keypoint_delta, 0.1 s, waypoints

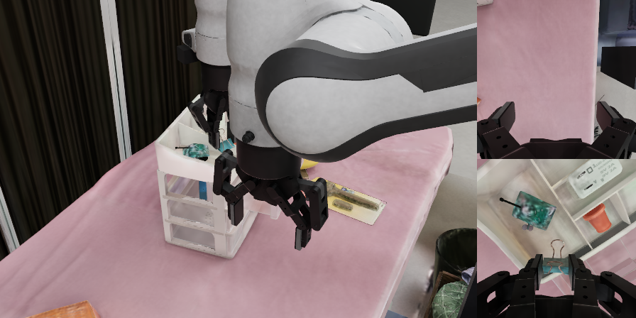R -33 499 800, -2 100 -1, 83 2 56, 27. L 34 451 493, 1 100 1, 86 -1 -51, 85. Camera 760, -1 57 82, 100 1 0

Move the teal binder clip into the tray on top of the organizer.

R486500502527501516483499484
